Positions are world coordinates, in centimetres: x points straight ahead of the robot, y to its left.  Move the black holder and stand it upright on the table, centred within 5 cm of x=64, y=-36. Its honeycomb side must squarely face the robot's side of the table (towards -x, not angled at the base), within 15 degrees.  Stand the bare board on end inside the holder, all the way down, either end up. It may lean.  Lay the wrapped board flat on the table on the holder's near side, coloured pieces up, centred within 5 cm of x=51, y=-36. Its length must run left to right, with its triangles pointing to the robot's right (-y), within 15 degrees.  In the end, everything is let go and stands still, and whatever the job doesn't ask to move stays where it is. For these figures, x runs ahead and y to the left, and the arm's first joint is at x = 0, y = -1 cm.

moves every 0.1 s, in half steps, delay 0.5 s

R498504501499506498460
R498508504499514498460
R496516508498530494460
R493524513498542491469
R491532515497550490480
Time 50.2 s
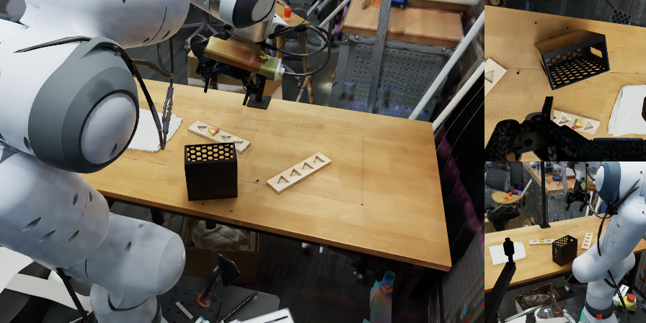C542 R491628442475596508405474515086e449553332

R490534510496554488489
R491534508494558487500
R491534505494558487500
R493534504494558487500
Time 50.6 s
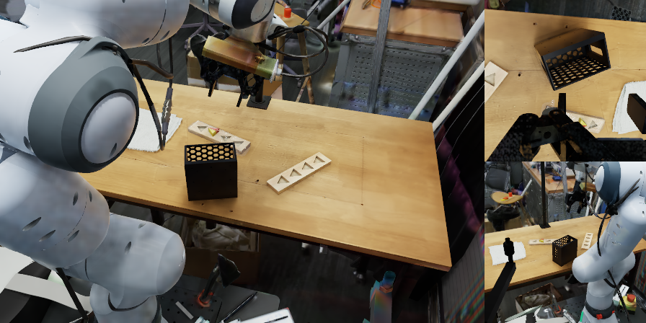C542 R491629444476597510407475525055e448553332

R493534504494558487500
R494534505493558488500
R494536505494560489500
R494538508494560489500
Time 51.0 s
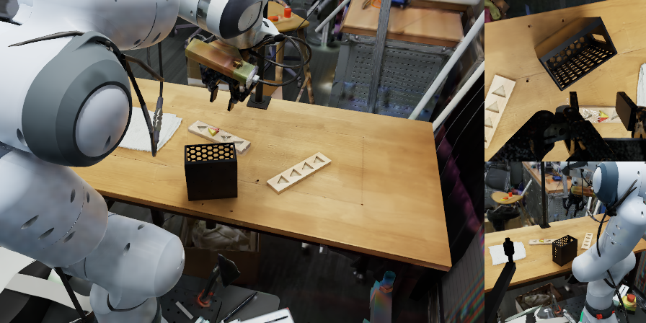C542 R489635447483598511416480550044e446553333

R496542511492560491500
R496546514490558490500
R495548517488558492500
R496552521489558493500
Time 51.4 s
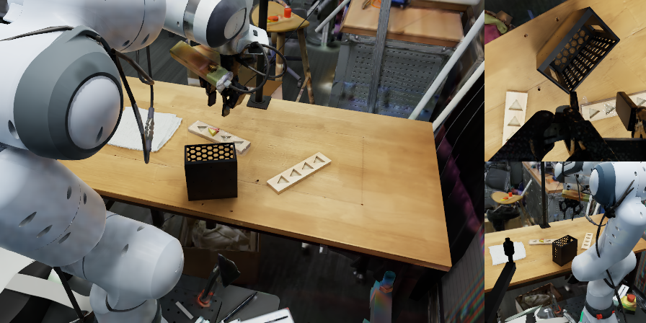C542 R487640449490599510433486572044e444553334

R495552522489556493500
R501540517493542495500
R501534517493536495500
R503528516495530497500
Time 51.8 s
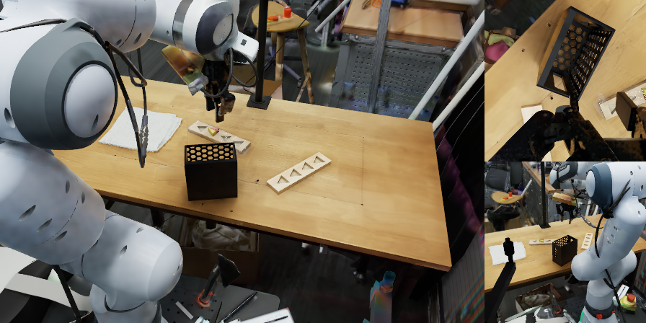C542 R484646451496600507459492591044e443553338

R503524516496528495500
R503520516496524495500
R504518517496520495500
R504516517497518497500
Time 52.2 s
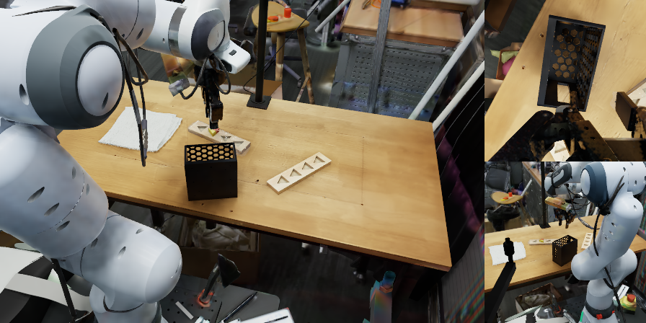C542 R482652453498600503477496597044e443552342

R504514517497518497500
R505514516497518497500
R507510515497514497500
R507506512499508496500
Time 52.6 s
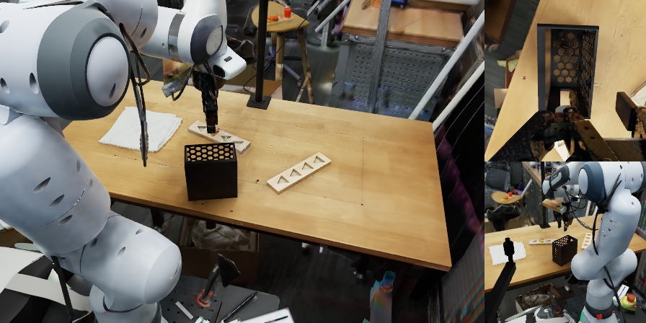C542 R481656454498600501490499600044e444552345

R509502511499506496500
R508500509
R508498509
R509498508
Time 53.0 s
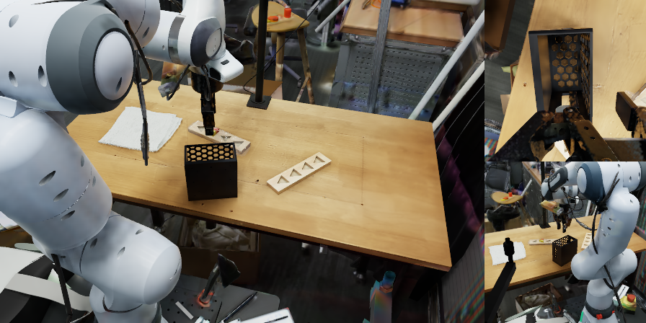C542 R480658455498600500497500600044e444552347

R506498508
R504500505
R503500503
hold
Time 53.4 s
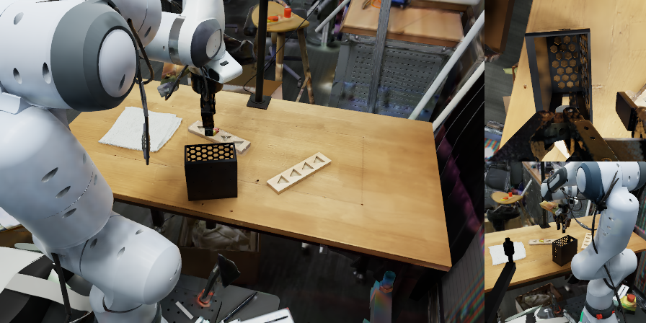C542 R481659456499600500499500600044e445552348

hold
hold
hold
R497518497500494500500
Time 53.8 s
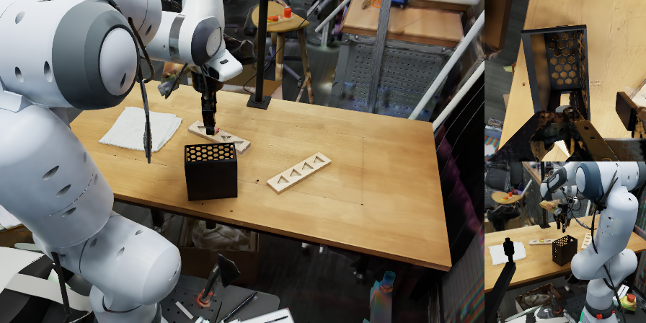C542 R481658457500600500500500600044e445552349

R495534497500488500500
R493562495501482502500
R492584491501480502500
R493592488501484502500
R493592488498488501500
R493572488500492500500
R492556491500492500500
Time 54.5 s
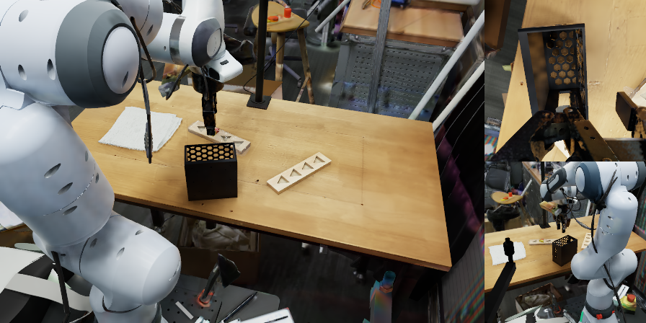C542 R481661458501600500497500600044e446552351

R494536492
R495522491
R495512491500496500483
R494508489500496500483
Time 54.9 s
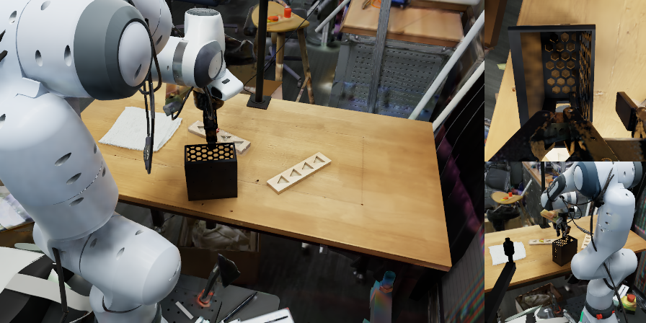C542 R481674457500600500493500600044e448553356

R494506489500496500460
R494506489501496502469
R494506489501496502473
R494506489501496502480
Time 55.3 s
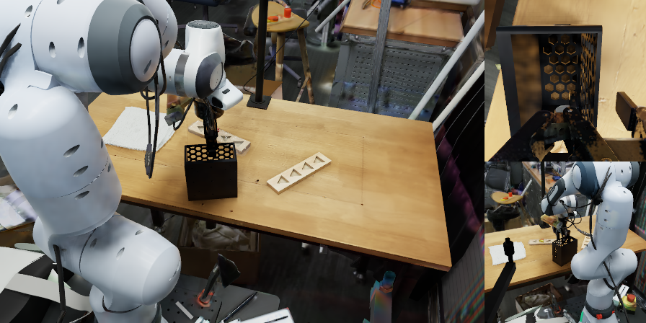C542 R481678457500600499492501600041e449553358

R495502491501496502490
R495500491501498502495
R495488491501498502495
R495476491500500500495
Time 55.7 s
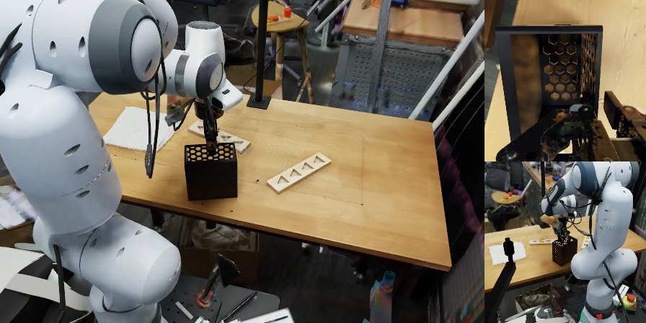C542 R481678457500600499491501600010e450553359

R496452493
R498428494
R498420494
R498418494
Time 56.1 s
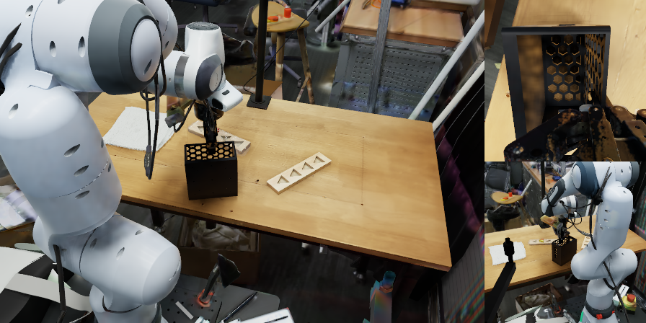C542 R481679457500600500490500599005e449553358

R497436497
R497454500
R497468500
R497474503
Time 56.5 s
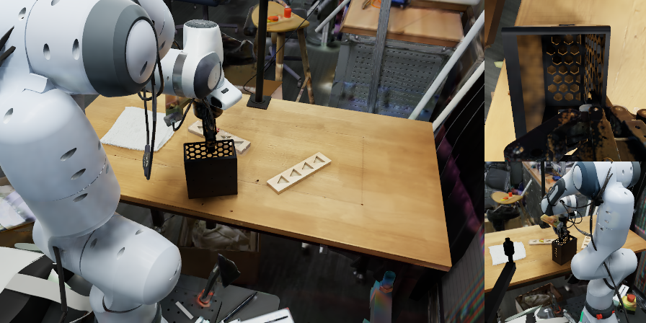C542 R481675456501600500489500599005e448553356

R497476503
R497476503
R498478501
R498484501
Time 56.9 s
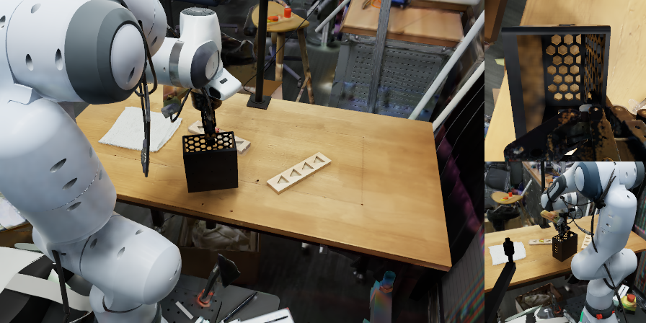C542 R481670456502600501489499599005e446553352

R500492500
hold
hold
hold
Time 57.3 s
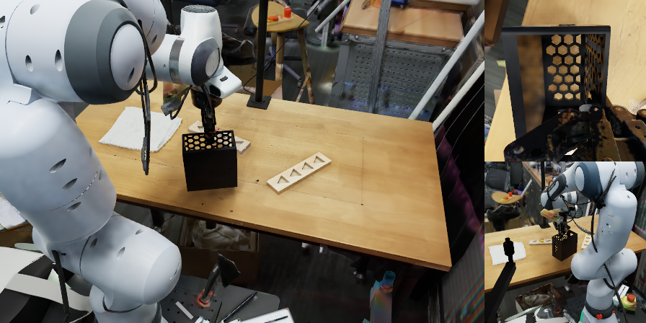C542 R481668456501600500490500599005e446553352

hold
R509500495500492500495
R518498493500486500495
R538492487500472500495
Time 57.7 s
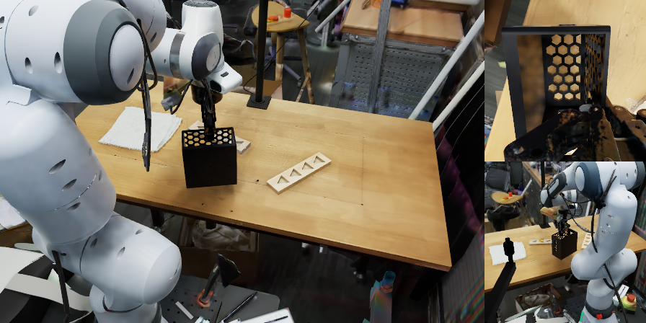C542 R481666456500600500490500600005e446552352

R554486481500460500495
R568480478500452500495
R574476476502448499495
R576476477502446499495
R579476477500444497495
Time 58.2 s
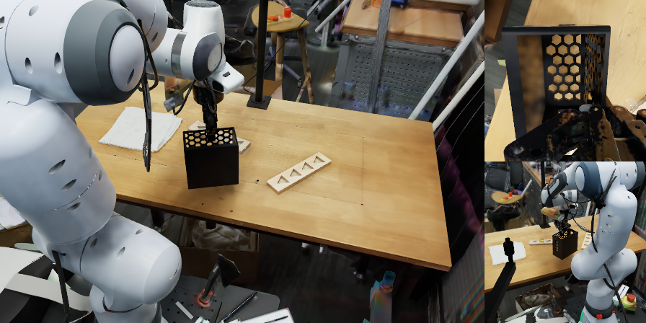C542 R482666455500600500484500599005e447552351

R579478477499444496495
R580478478499444496495
R582480480499444496495
R586482482498444494495
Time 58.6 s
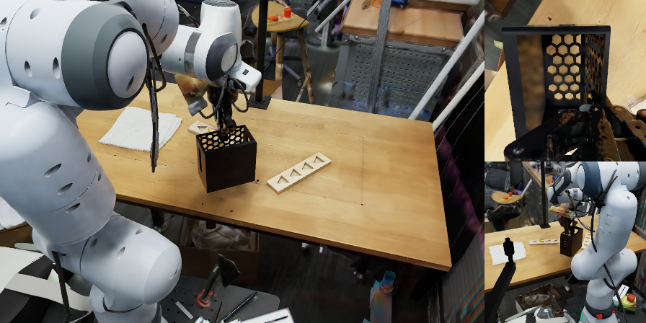C542 R492664452499600500460499592005e448552350

R587484483498444494495
R590488486496444493495
R591492488495442494495
R592494492495442494495
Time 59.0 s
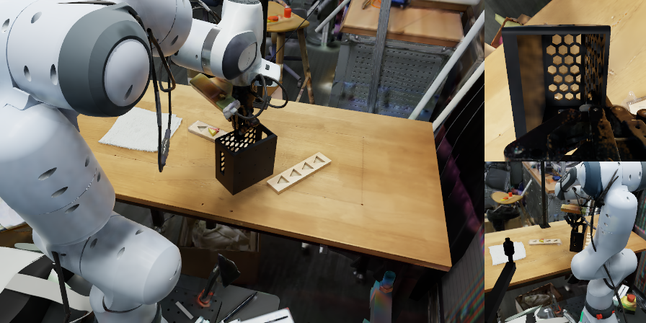C542 R503660449497600502433497574005e450552349

R593496494495442494495
R596496497495444494495
R596498497495444494495
R595498500495444494495
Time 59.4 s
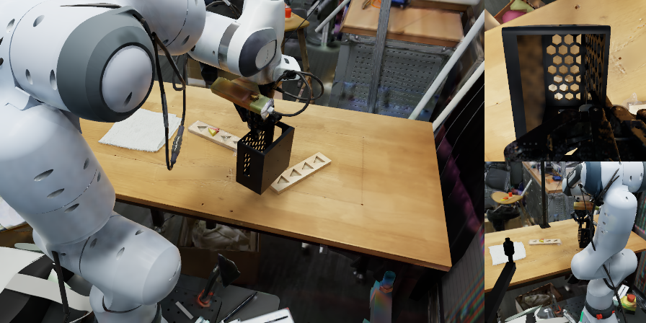C542 R512657446498600502417497556005e452553349

R595500503495444494495
R595500503496444495495
R596502507496444495495
R594504508496444495495
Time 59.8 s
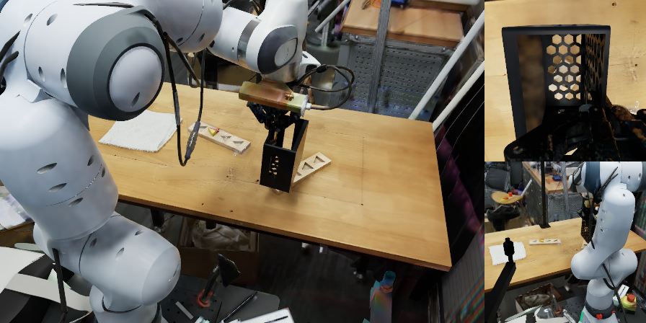C542 R523656444498600502405497530005e455553352

R592506515497444497495
R590508519497444497495
R591510524499444498495
R591512526499444498495
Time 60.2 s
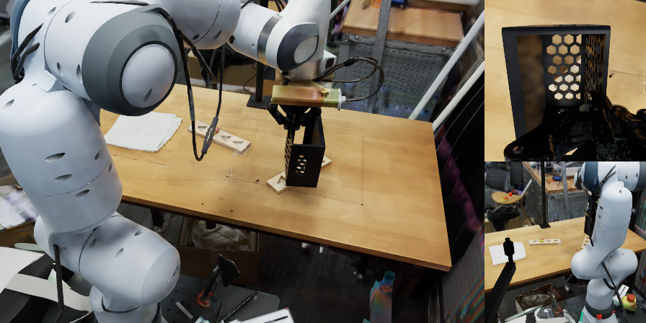C542 R534654443498600501400498501005e459554357

R592516531499444498495
R593520535499446498495
R594522539499446498495
R595524541499446498495
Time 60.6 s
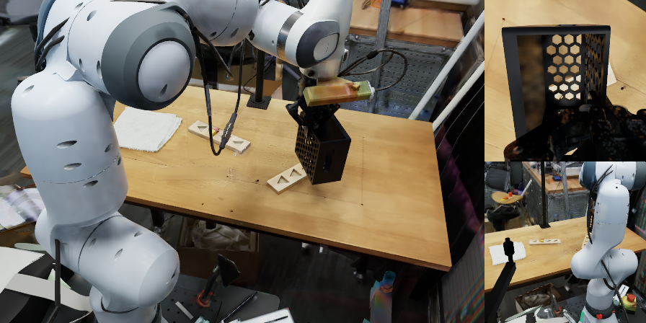C542 R545654444499600500404499473005e463556362

R597526543499444498495
R595526544499444498495
R593530545499444498495
R593532548500446500495
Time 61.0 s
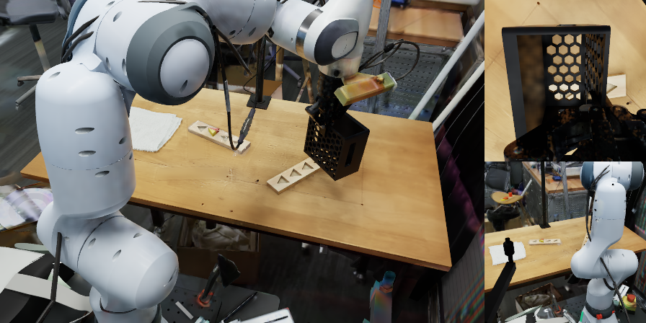C542 R557655447499600500417500444005e470560370

R593540548500446500495
R595546547500446500495
R588564542500450500495
R577574538503458500495
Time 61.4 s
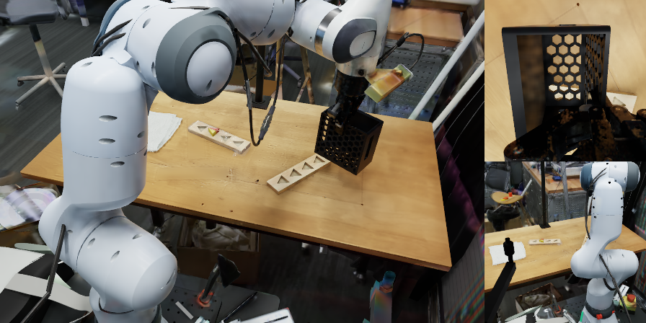C542 R568657452500600500437500422005e477566378

R559566532503472500495
R543564524503484500495
R532558520503492500495
R524552517
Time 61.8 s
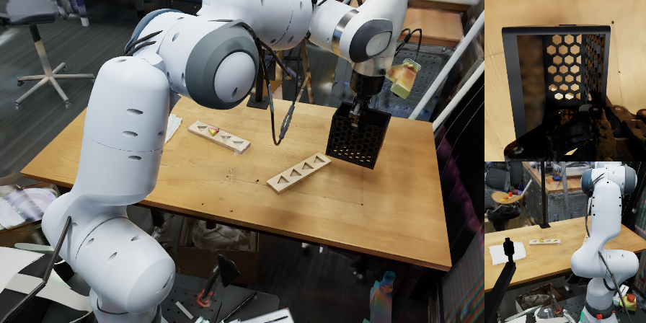C542 R577660456500600499458499409005e484572383

R523548515
R521542514506500498495
R521538514507500496495
R521536514507500496495
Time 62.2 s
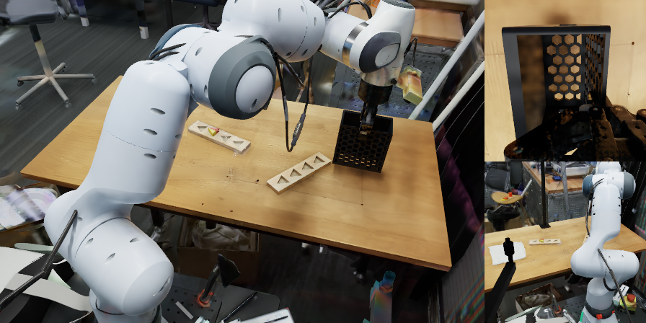C542 R582668458499600498469498405005e489578387

R520538512507502496495
R519536510506502498495
R518536509506502498495
R516536510506502498495
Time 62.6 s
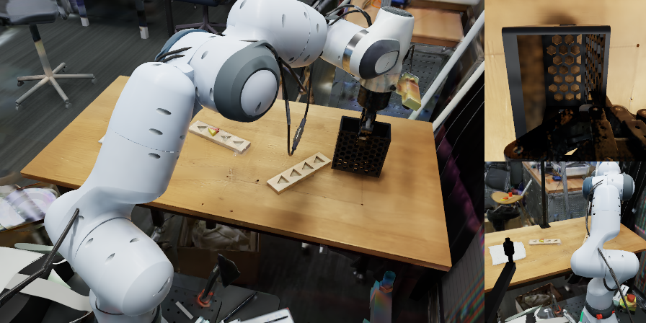C542 R582673458498600497471497404005e491580388

R516532510507502496495
R516528510507502496495
R515524509507502496495
R513522507506502498495
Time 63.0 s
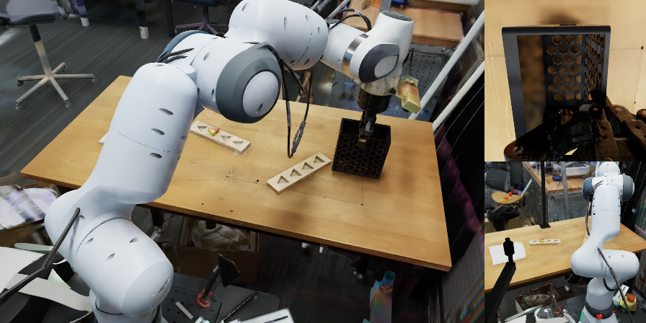C542 R583675458498600497471497404005e491581389

R513522507506502498495
R513522507506502498495
R512520506
R507514502
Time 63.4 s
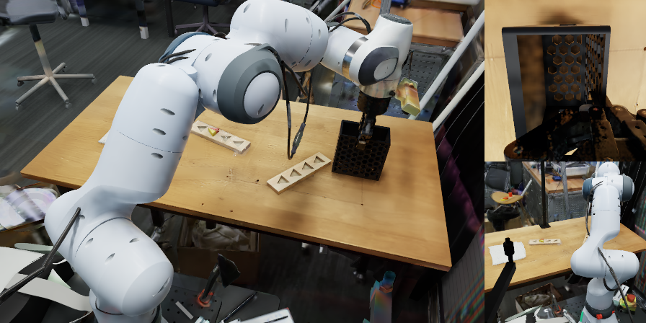C542 R583676459499600497471497404005e492582389

R503508500
R497504500
R497502500
R497502500
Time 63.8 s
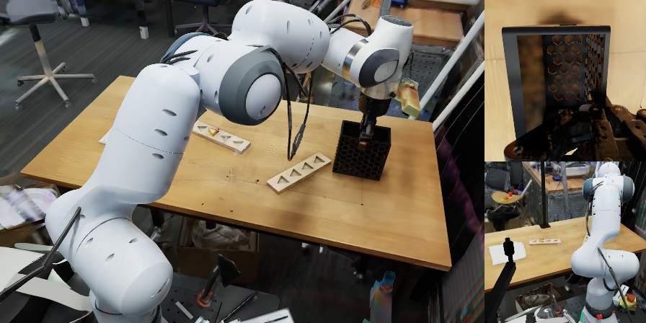C542 R585678459499600499470499404005e492582389

R496502498
R496502498
R496502498
R496502498
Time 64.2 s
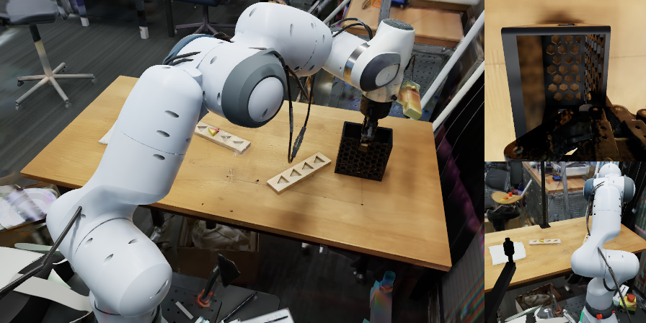C542 R585678460500600500470500405005e493583389

R497502500
R497502500
R497502500
R497502500
R497502500
R497502500
R497502500
R497502500
R497502500
R493500501
R488500502
R487500503
R487500503
R488500502500500500535
R493500501499500498535
R494498499499502498533
R502490499500502497523
R507470499500502497514
R507452496
R506418495
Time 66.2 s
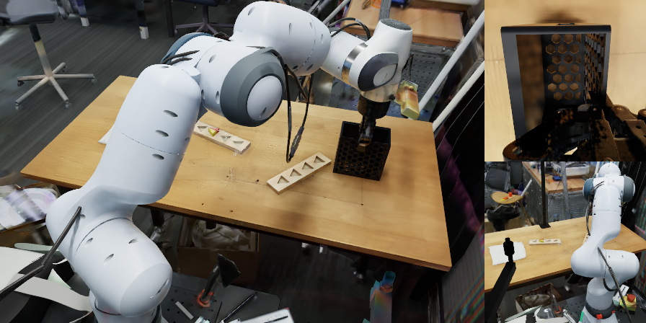C542 R583679460499600500471500404016e492582389

R502392493
R478390489495488494540
R459400484493476488540
R434444479489464480540
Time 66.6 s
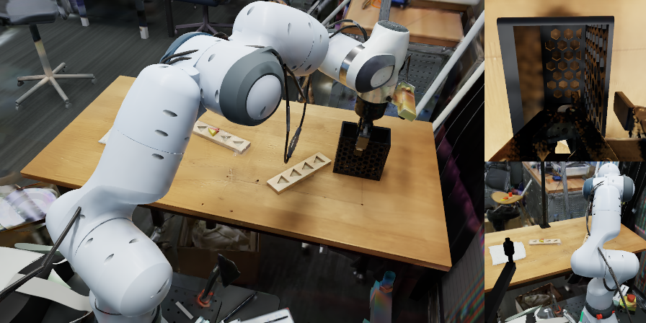C542 R583678461500600501470500405040e492581388

R413486473489456478536
R409520471491452476526
R408536466493450475517
R411540464497450474508
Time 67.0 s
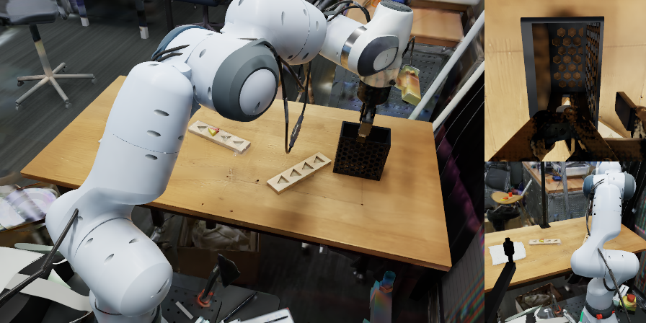C542 R582664462503600502473503404052e487576386

R413536463499450473500
R413532465500450474500
R414530467503450475500
R414528470504450476500
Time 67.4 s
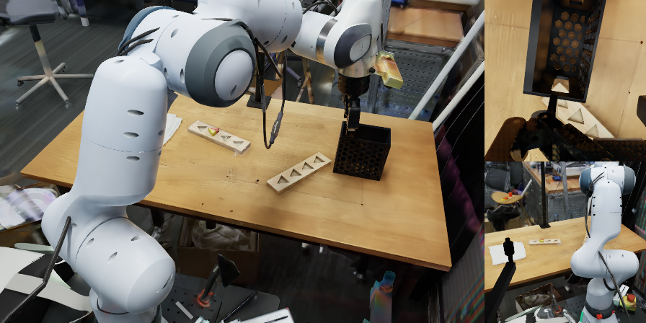C542 R570665461514599500493501400088e478568381

R418528472505452475500
R419526473505452475500
R427522477507456477500
R445512483506468482500
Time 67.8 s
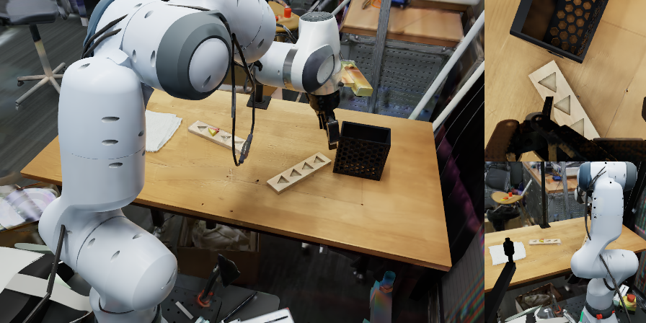C542 R557672459525597505516501401088e470561374

R457506486506474485500
R471500490507478487500
R481500492506482488500
R488498494504484489500
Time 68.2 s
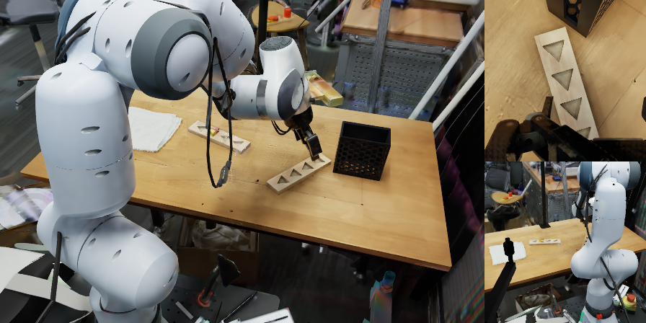C542 R543680456535592517542501409088e464557368

R495496497502488490500
R502492499502492490500
R504492499504494492500
R507492499504494492500
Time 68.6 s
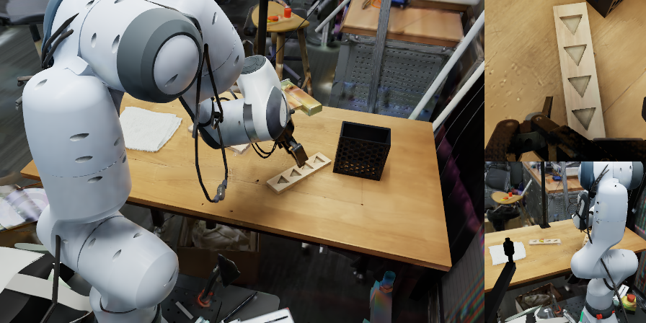C542 R536682455537590523552501414088e463556365

R507494499504492492500
R507494499502492490500
R513490500501496492500
R520488502501498494500
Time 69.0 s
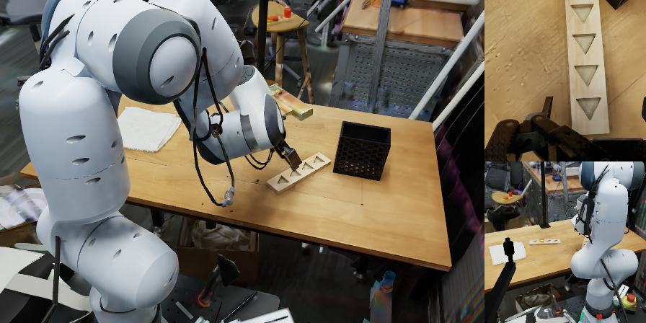C542 R532684454537589527557501418088e463556364

R524486504
R527484504
R527486504499502493500
R525486503498502494500
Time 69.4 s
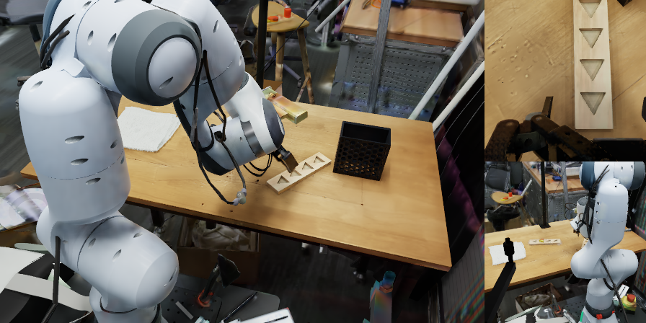C542 R529685453538588530560502420088e463556363

R524486504
R522488505
R517492505
R511498501
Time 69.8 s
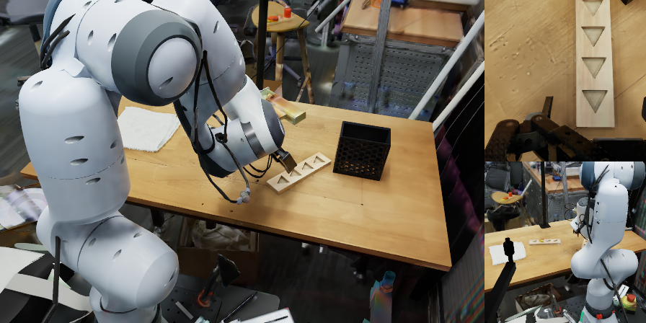C542 R529685453537587531561502421088e463556363

R506502501
R502504499
R500504500
R500504500
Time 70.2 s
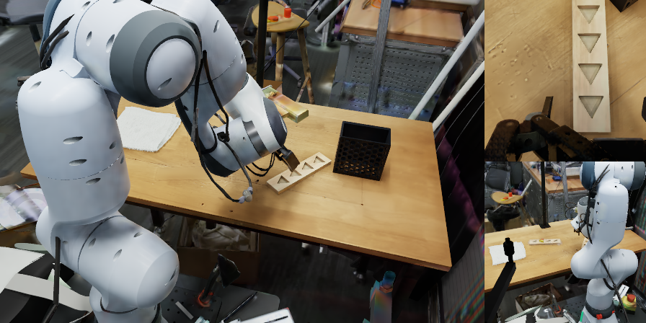C542 R531683454539587531560502420088e463556363

hold
hold
hold
hold
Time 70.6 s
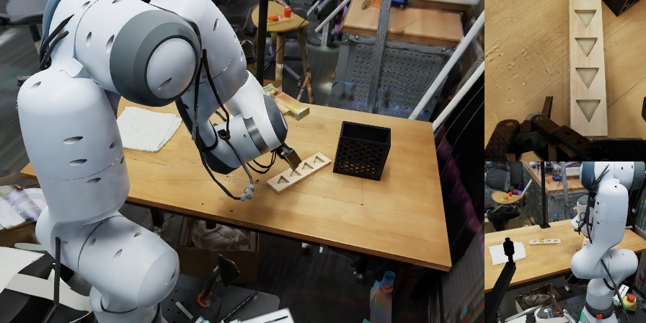C542 R532683454540587530560500420088e463556363

hold
hold
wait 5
R500514500
R500528500
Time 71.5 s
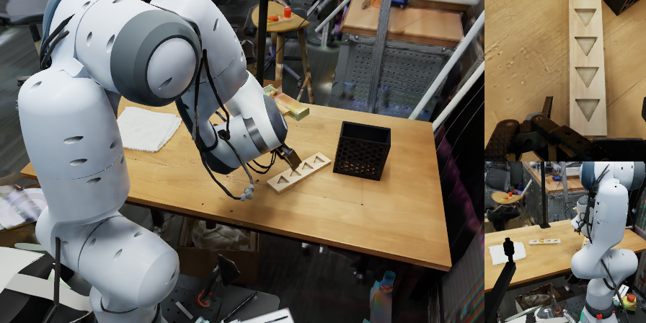C542 R532683454540587529560499420088e463556363

R500548500
R502562499
R504570502
R501574504505500503500
R500572510505500503500
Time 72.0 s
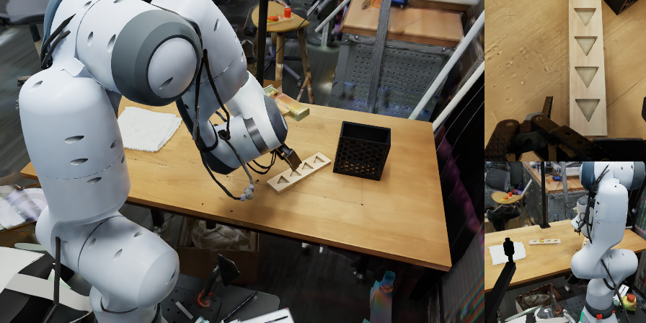C542 R532685453540587529560498420088e464557365

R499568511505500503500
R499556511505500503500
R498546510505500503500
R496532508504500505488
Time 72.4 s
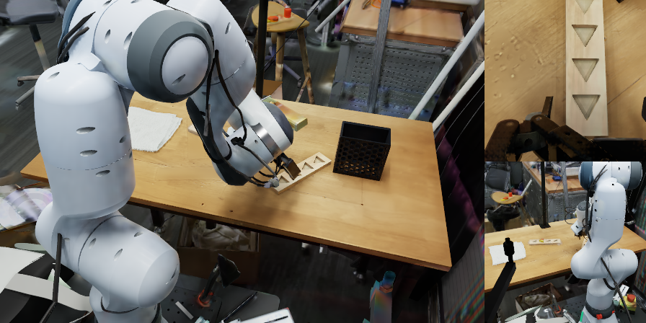C542 R532693452541587528560497420088e467559370

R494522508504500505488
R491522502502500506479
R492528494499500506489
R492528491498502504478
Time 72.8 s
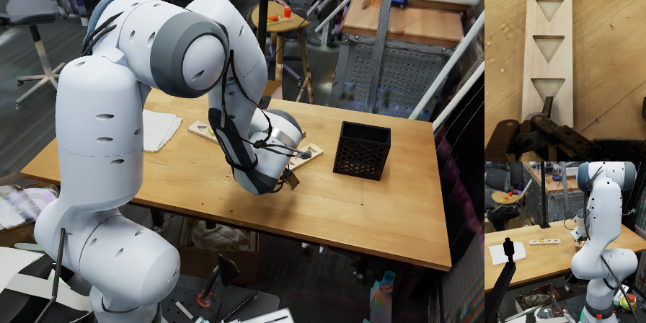C542 R533702452542586529560497420088e471563377

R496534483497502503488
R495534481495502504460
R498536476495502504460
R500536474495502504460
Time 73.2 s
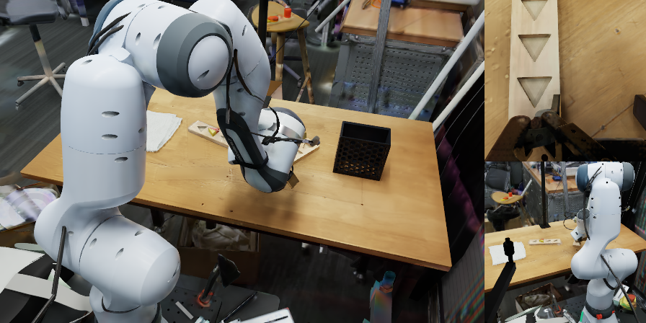C542 R533701455541586532561500421065e472564379

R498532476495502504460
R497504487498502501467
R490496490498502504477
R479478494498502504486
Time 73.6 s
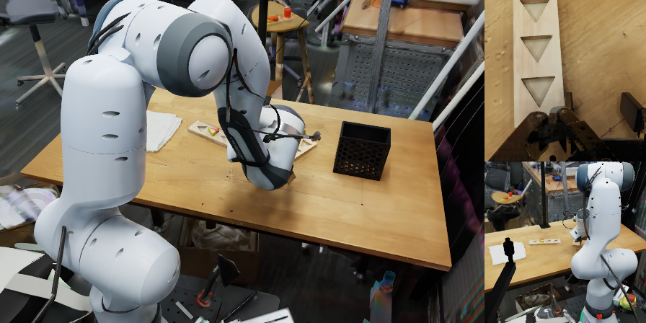C542 R532702455540586532561501421038e472564379

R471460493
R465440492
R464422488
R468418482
